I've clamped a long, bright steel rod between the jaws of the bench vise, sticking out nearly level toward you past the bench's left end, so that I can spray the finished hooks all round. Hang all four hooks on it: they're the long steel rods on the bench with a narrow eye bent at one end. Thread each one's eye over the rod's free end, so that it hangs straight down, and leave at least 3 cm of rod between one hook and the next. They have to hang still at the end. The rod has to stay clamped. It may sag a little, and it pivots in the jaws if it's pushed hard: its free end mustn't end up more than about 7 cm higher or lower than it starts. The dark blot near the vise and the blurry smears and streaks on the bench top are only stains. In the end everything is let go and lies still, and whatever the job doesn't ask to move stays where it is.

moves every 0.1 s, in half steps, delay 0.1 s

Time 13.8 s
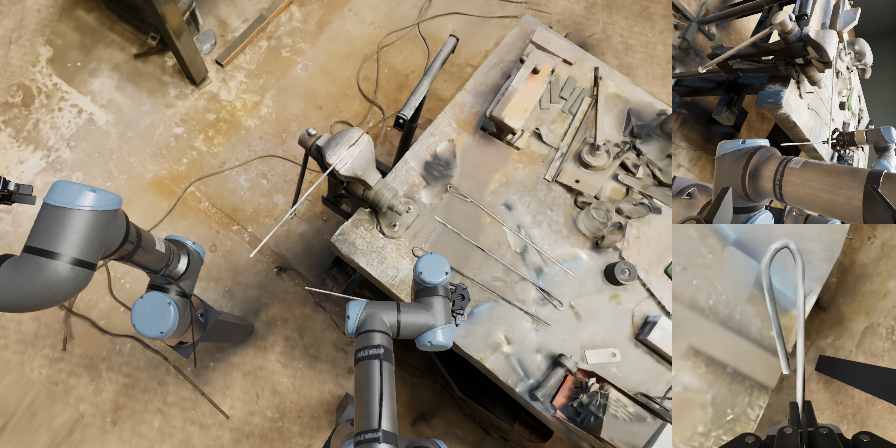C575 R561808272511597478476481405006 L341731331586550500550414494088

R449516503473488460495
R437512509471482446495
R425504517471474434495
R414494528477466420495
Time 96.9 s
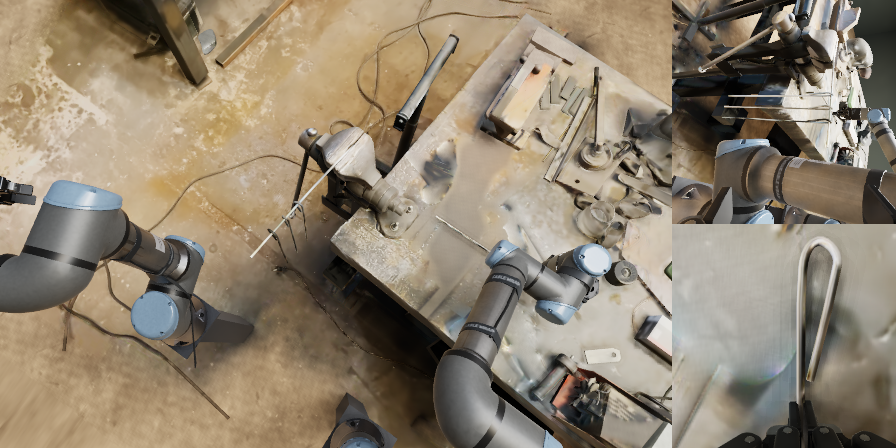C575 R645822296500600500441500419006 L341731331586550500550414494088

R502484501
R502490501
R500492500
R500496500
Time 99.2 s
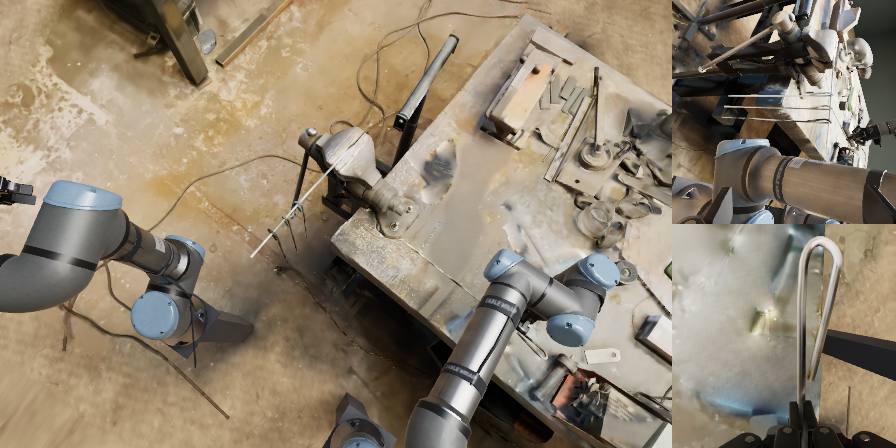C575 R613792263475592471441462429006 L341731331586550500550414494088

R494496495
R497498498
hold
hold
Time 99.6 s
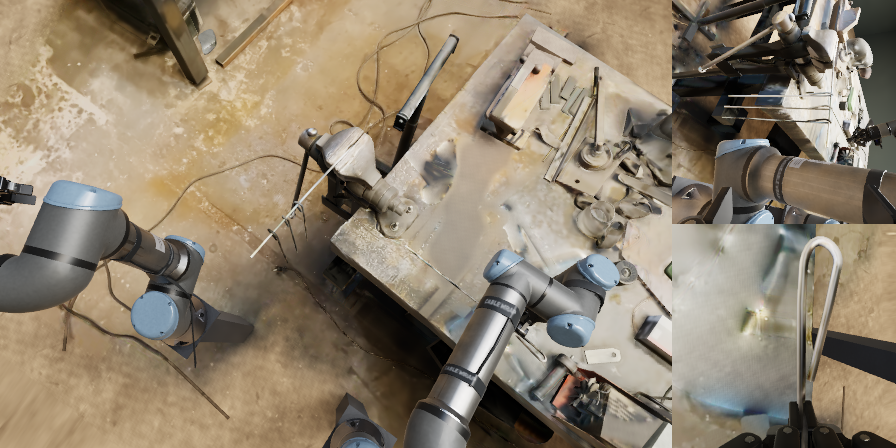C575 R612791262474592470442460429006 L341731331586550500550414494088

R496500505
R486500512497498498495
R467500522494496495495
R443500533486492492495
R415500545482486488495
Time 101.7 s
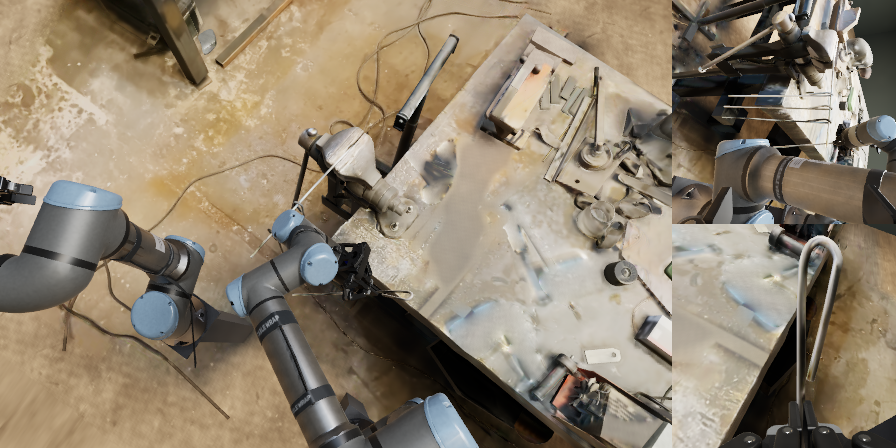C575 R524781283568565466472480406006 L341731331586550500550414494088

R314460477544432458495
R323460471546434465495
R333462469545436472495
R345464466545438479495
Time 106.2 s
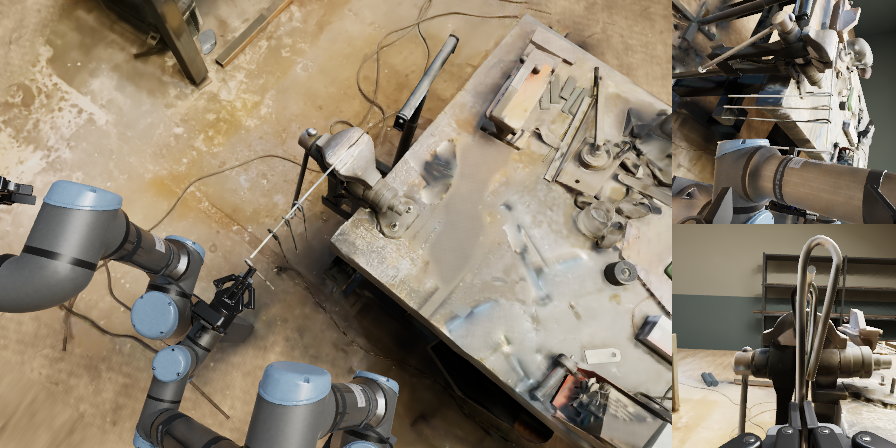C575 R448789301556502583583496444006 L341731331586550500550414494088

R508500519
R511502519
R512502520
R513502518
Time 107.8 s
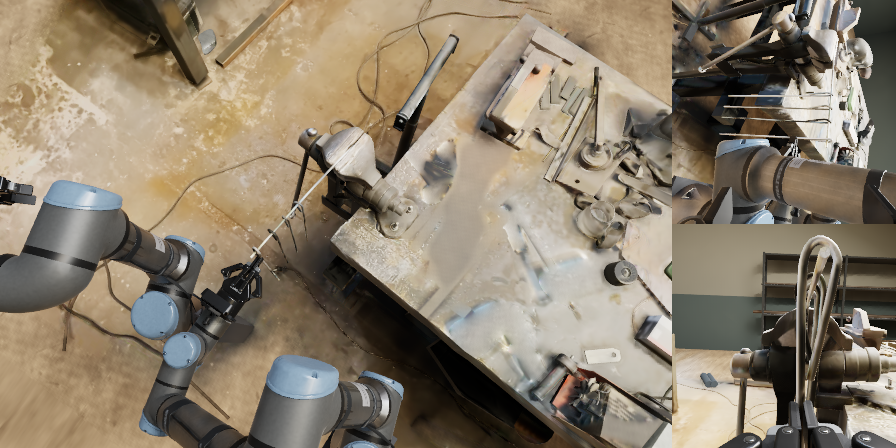C575 R452790308556502583583496444006 L341731331586550500550414494088

R505504507
R505504507
R505504507
R505504507
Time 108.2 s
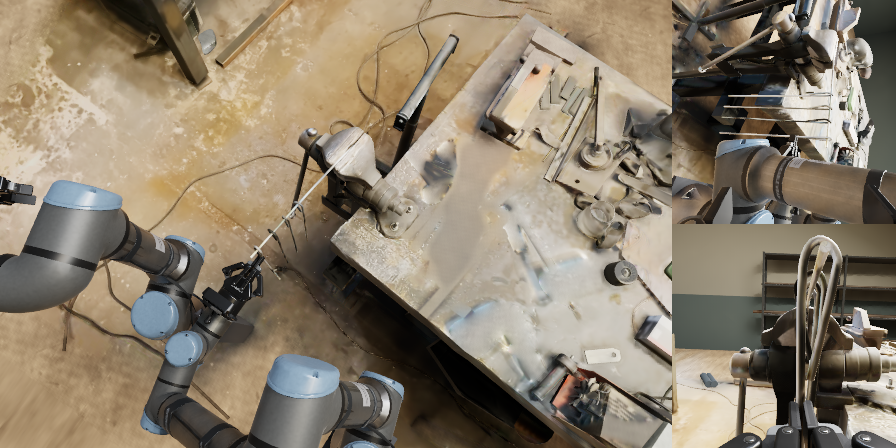C575 R453791309556502583583496444006 L341731331586550500550414494088

R505504507
R505504507
R505504507
R506504505
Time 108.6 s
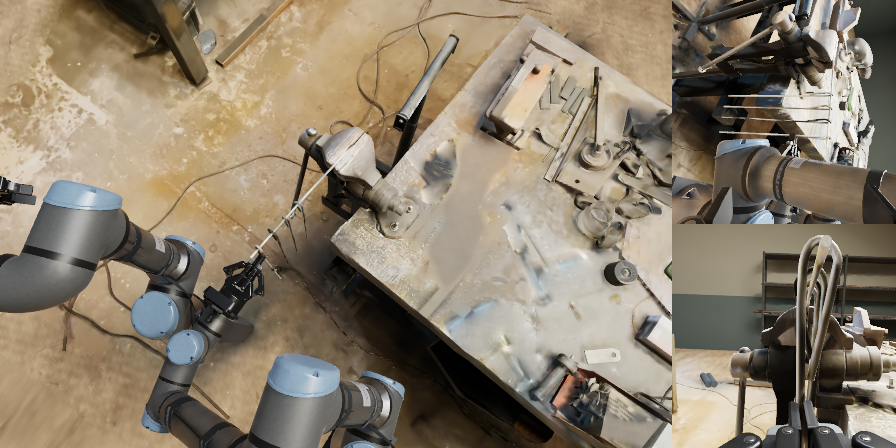C575 R453791310556502583583496444006 L341731331586550500550414494088

R506504505
R505504504
R503502502
hold
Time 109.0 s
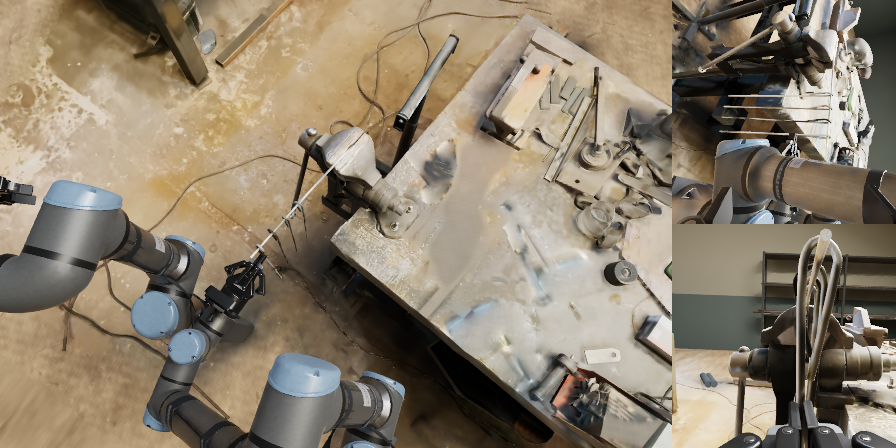C575 R454792310556502583583496444006 L341731331586550500550414494088

hold
hold
R499500502500500500531
R500500500500500500531
R500500500500500500531
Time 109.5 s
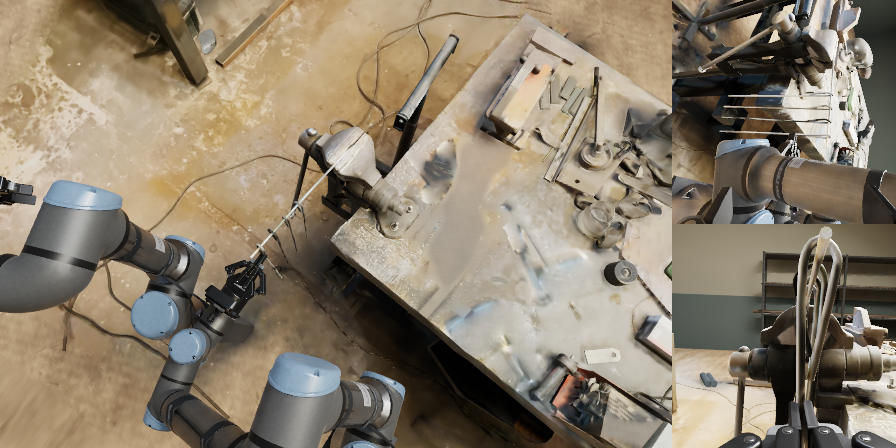C575 R454792310556502583583496444006 L341731331586550500550414494088

R500500500500500500531
R500500500500500500522
R500500500500500500507
hold
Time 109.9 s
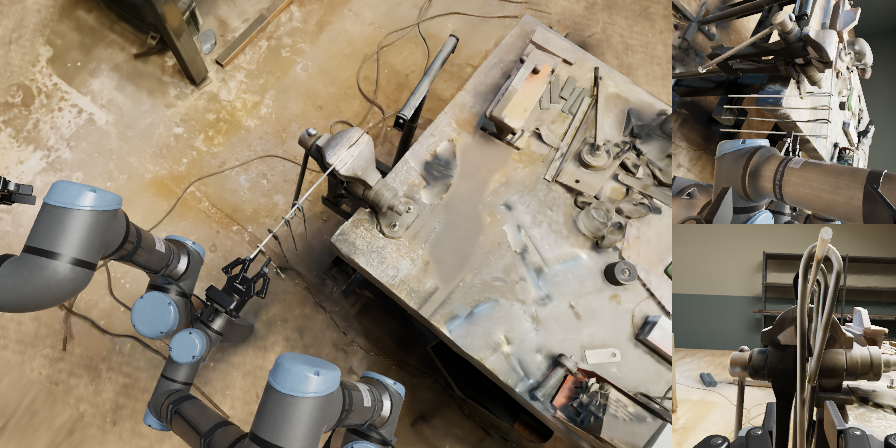C575 R454792310556502583583496444037 L341731331586550500550414494088

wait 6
R495492493
R490486484
R486480479
R483474473
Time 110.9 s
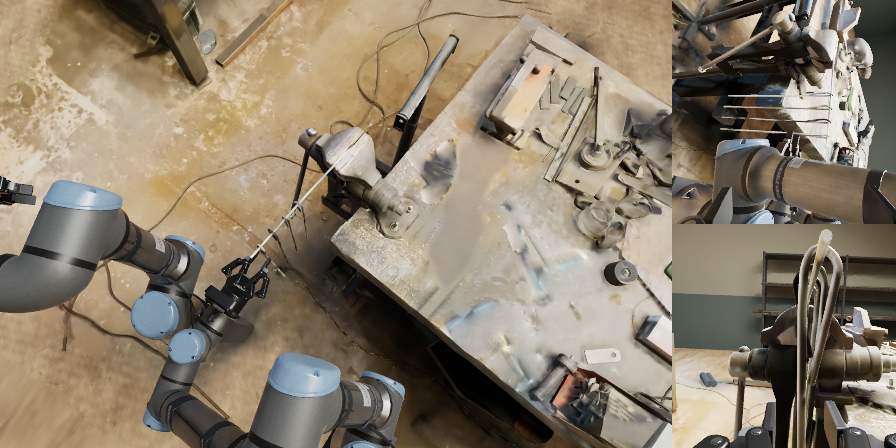C575 R454791310556502583583496444037 L341731331586550500550414494088

R482470471
R482470471
R482470471
R481468469
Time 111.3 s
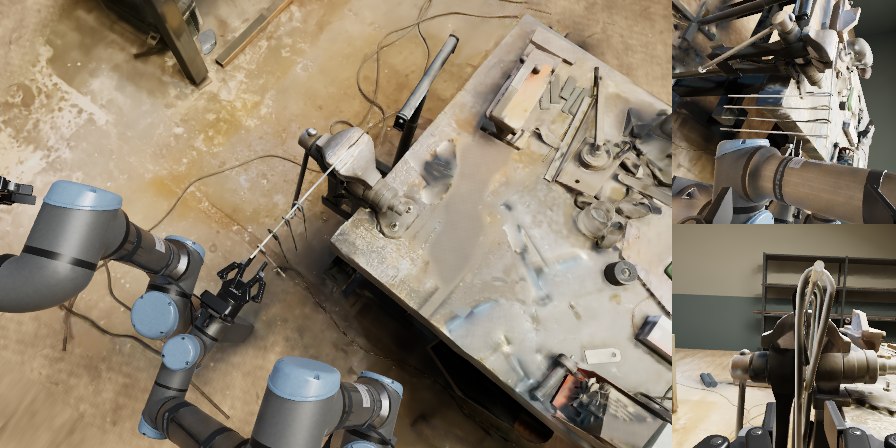C575 R452788306556502583583496444037 L341731331586550500550414494088

R482470471
R486476479
R491484485
R495490491
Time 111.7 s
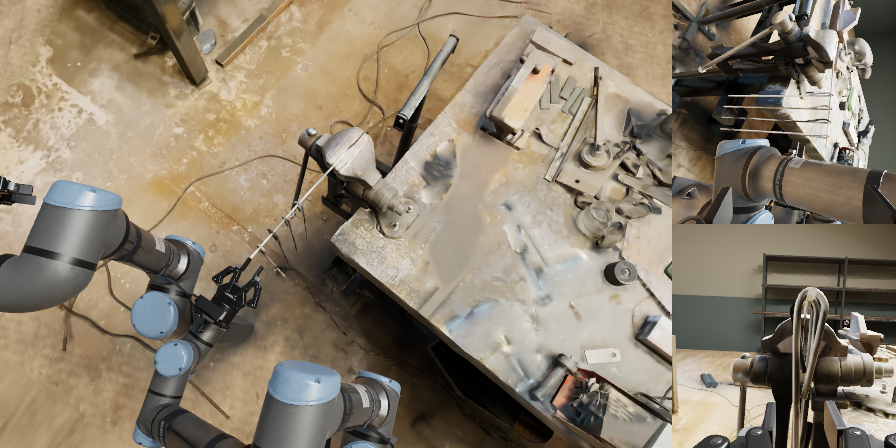C575 R450785303556502583583496444037 L341731331586550500550414494088

R497494495
R498496496
hold
hold
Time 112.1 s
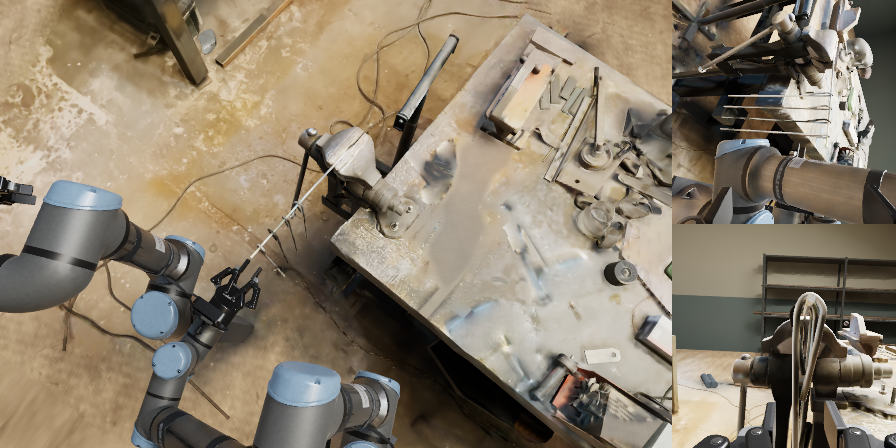C575 R449784302556502583583496444037 L341731331586550500550414494088

hold
hold
hold
hold
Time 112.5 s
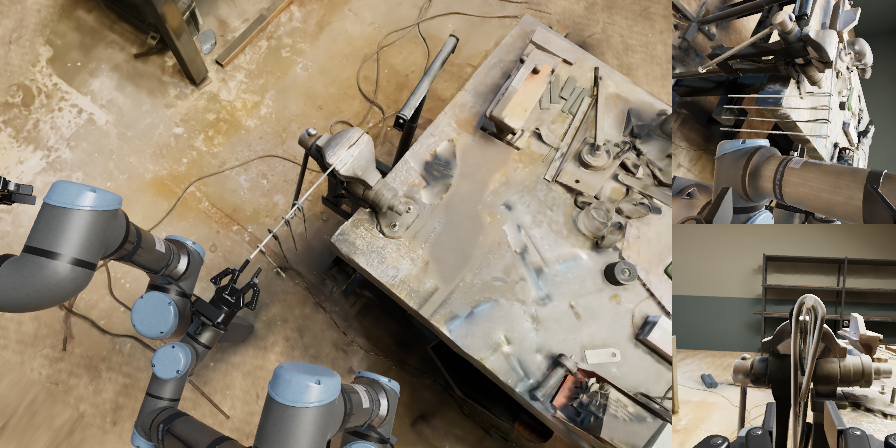C575 R449784302556502583583496444037 L341731331586550500550414494088

hold
hold
hold
hold
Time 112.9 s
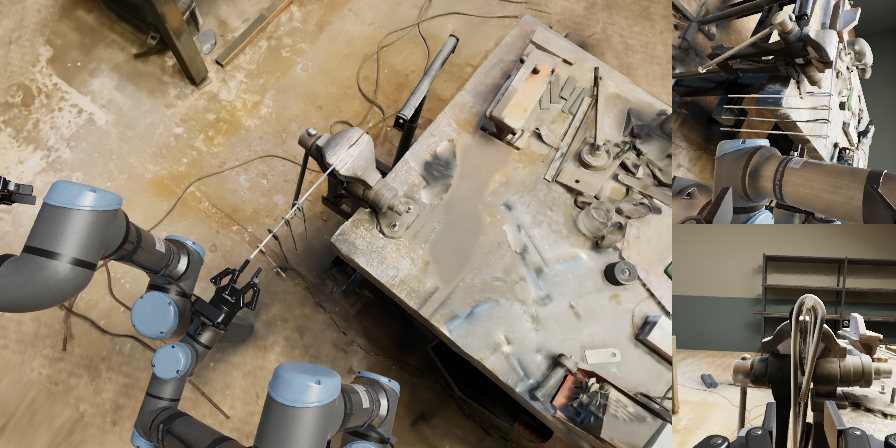C575 R449784302556502583583496444037 L341731331586550500550414494088

hold
hold
hold
hold
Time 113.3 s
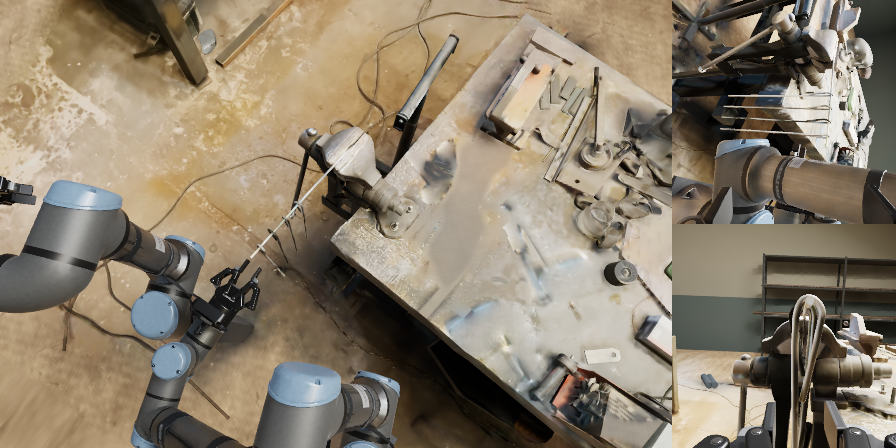C575 R449784302556502583583496444037 L341731331586550500550414494088

done
